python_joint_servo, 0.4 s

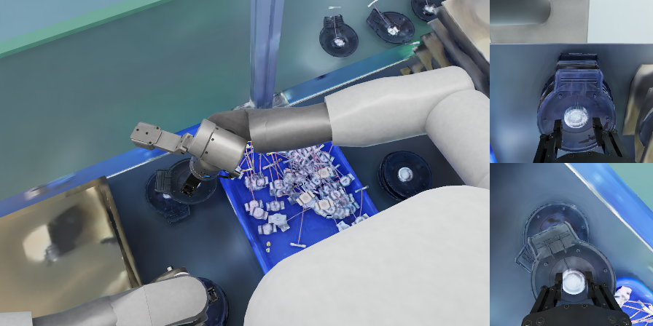R joints 65 12 -93 -80 109 51 -43, 413 77 78, 21 22 -95, 72 -70 -1, 29. L joints -80 49 130 -134 35 11 -63, 170 154 66, 0 -1 -100, -8 100 -1, 40. Camera 113 81 895, 33 -14 -93, -40 -92 0
right.servo_j([1.133, 0.203, -1.627, -1.397, 1.898, 0.893, -0.747])
right.gripper.move(0.029)
left.servo_j([-1.403, 0.850, 2.265, -2.338, 0.611, 0.195, -1.104])
left.gripper.move(0.040)

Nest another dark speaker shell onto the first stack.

right.servo_j([1.378, 0.605, -1.890, -1.709, 1.176, 0.858, 0.153])
right.gripper.move(0.015)
left.servo_j([-1.405, 0.848, 2.265, -2.339, 0.609, 0.195, -1.104])
left.gripper.move(0.041)
